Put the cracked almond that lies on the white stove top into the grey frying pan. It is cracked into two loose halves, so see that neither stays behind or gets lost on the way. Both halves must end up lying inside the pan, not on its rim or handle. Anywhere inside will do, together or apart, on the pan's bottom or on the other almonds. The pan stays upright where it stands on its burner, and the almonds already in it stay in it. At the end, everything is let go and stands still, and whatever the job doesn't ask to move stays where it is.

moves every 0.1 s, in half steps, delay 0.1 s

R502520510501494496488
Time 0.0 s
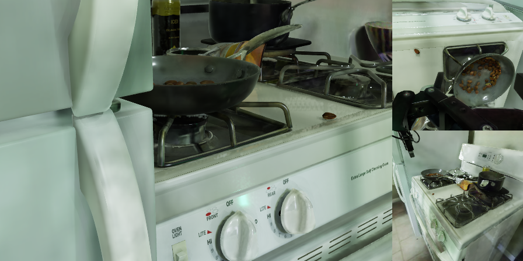C518 R544494400467594499426473438088e674428348

R503538520503488493488
R504562534504478489478
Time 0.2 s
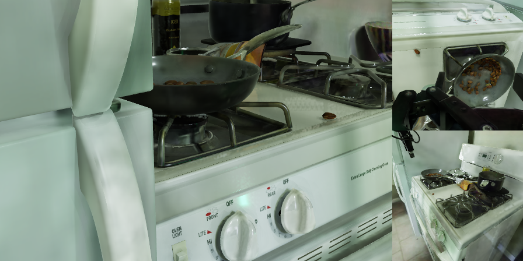C518 R545495400467595499426474438081e674428348

R504578548506472485487
R503584554506470485488
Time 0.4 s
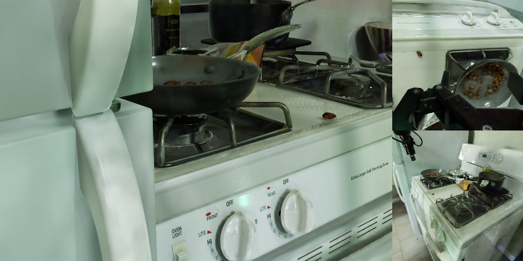C518 R546500401470595498429477434070e672427350

R499588557508470485485
R499588557508470485488
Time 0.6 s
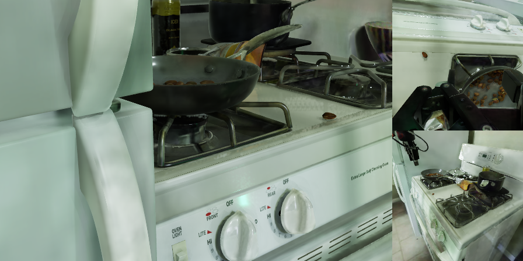C518 R546506405475597497433480429062e669425353

R499584555508470485491
R501584557508468485488
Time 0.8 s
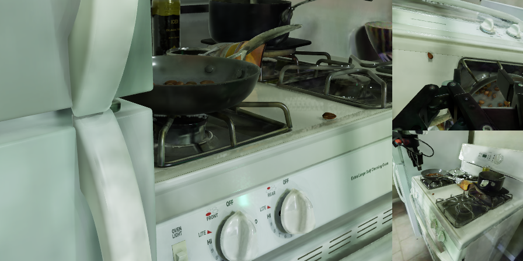C518 R547513408479598497437484424051e664423356

R502584559508468485488
R500582559508468485489
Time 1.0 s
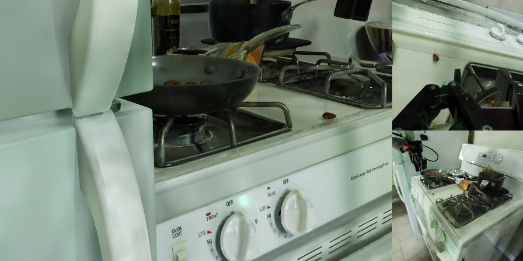C518 R547521412485599497444488418040e659422360

R498580559508468485487
R495574558506470487488
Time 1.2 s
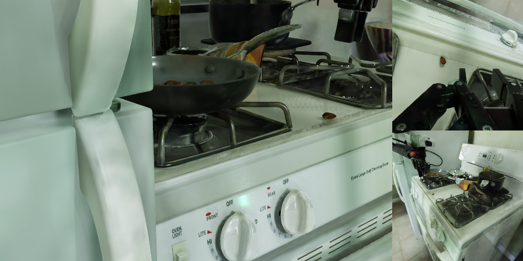C518 R548526414488599497449491415037e655422363

R493562552506474487491
R492550548504478489500
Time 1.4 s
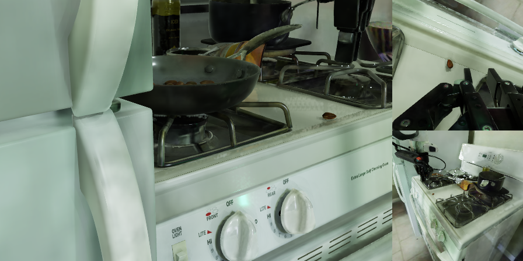C518 R549534418493600497456495411027e650421367

R490532538505484493500
R490524534503486495500
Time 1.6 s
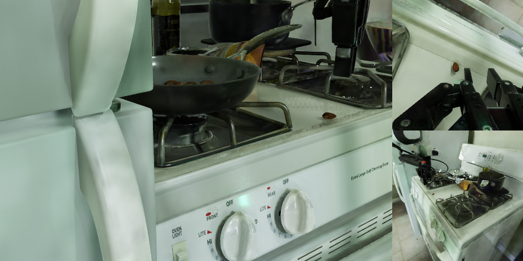C518 R549538420496600498459496409027e647421369

R491518532504488497500
R493516532504488497500
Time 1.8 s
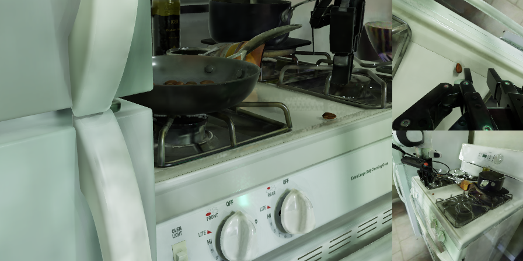C518 R549539420497600498461497408027e645421371

R493514532504490497500
R493514530504490497500
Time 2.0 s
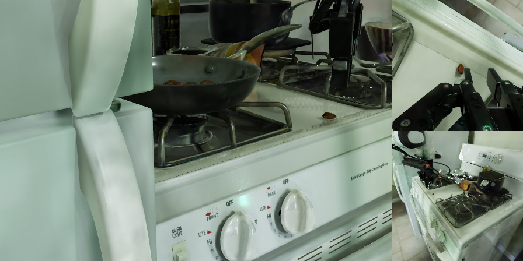C518 R549541422498600498463497407027e644421372

R493514530504490497500
R492514528504490497500
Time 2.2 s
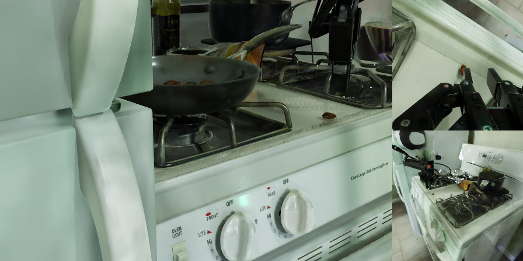C518 R549542422499600498465498406027e643421373

R492510528504492497500
R492504524504494499500
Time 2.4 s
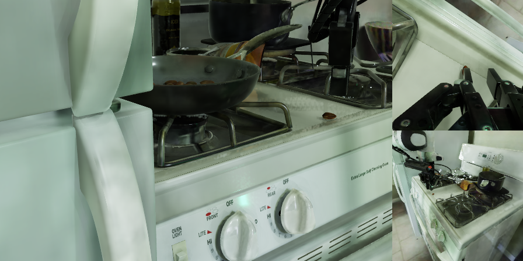C518 R549543423499600498466498406027e642422374

R491500522
R491496520
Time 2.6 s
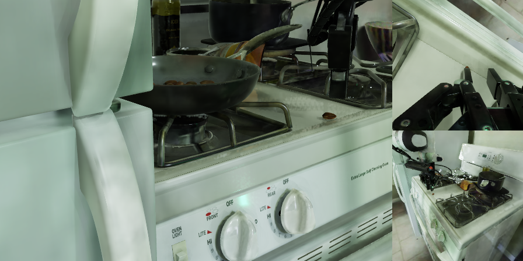C518 R549544423500600499467499406027e641422374

R493496519
R493494519
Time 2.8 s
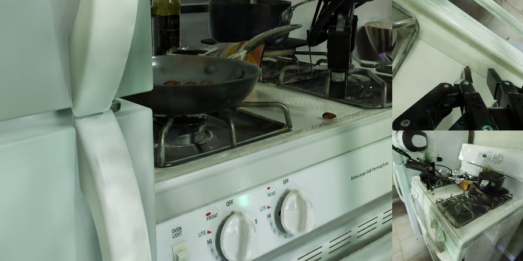C518 R549544424500600499467499406027e641422374

R495496517
R496498511
